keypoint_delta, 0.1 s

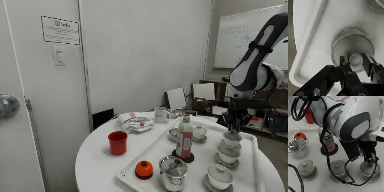R 449 331 621, 1 100 -2, -99 2 17, 25. Camera 435, 0 26 97, 100 -2 0

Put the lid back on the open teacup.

R504512501471501509521499501
